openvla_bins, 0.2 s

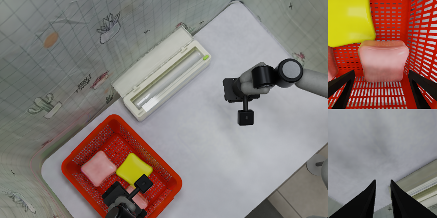R 219 -42 1123, -8 21 97, -99 6 -10, 24. L -113 299 1126, 9 19 98, 70 69 -19, 89. Camera 1245, 0 -23 -97

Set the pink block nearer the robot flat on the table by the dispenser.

128 128 128 128 128 128 69 128 128 129 128 128 128 255
